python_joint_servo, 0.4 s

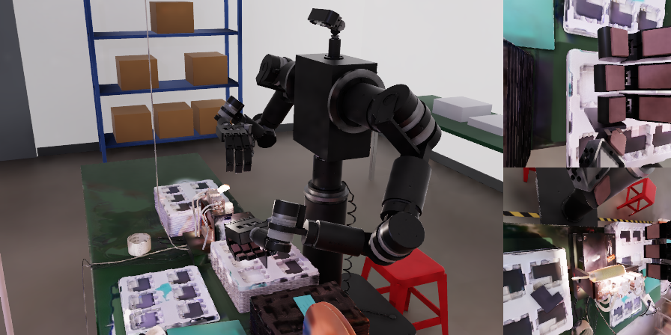R joints 108 -60 -92 -115 -66 -72 127, 266 -222 299, -67 63 -38, 74 61 -28, 94, tips -33 88 163, 17 185 206, 13 210 182, 14 230 153. L joints 45 56 123 76 62 74 67, 386 283 154, -79 -43 -43, -61 58 54, 0, tips -15 -100 157, -25 -91 114, -29 -107 88, -26 -124 63. Camera 906 1610 985, -32 -88 -34, -94 34 0
right.servo_j([1.882, -1.049, -1.601, -1.999, -1.150, -1.252, 2.209])
right.gripper.move(0.094)
right.move_thumb(-0.033, 0.088, 0.163)
right.move_index(0.017, 0.185, 0.206)
right.move_middle(0.013, 0.210, 0.182)
right.move_ring(0.014, 0.230, 0.153)
left.servo_j([0.782, 0.971, 2.153, 1.331, 1.086, 1.296, 1.164])
left.gripper.move(0.000)
left.move_thumb(-0.015, -0.100, 0.157)
left.move_index(-0.025, -0.091, 0.114)
left.move_middle(-0.029, -0.107, 0.088)
left.move_ring(-0.026, -0.124, 0.063)

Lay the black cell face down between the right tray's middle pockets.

right.servo_j([2.025, -1.080, -1.615, -1.841, -1.138, -1.286, 2.197])
right.move_thumb(-0.032, 0.088, 0.163)
right.move_index(0.018, 0.185, 0.206)
left.servo_j([0.801, 0.993, 2.088, 1.661, 1.150, 1.176, 1.194])
left.move_thumb(-0.016, -0.100, 0.156)
left.move_index(-0.025, -0.091, 0.115)
